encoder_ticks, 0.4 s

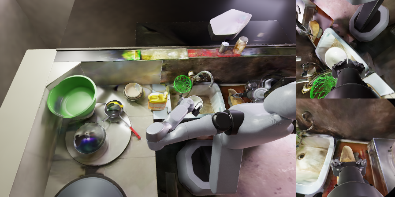R joints 2 23 -68 121 108 -17 47, 434 -220 198, 51 6 -86, 14 -99 1, 89. L joints 141 -13 -76 -138 32 -3 42, 272 240 245, 31 -29 -90, -63 65 -43, 5. Camera -320 594 1486, 50 -1 -87, -3 -100 0
2070,2313,1274,3424,3275,1851,2584,89,3655,1900,1180,481,2411,2012,2528,5

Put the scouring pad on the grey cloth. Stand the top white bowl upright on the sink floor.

2094,2268,1291,3490,3290,1808,2586,89,3654,2113,1224,524,2346,2142,2473,0
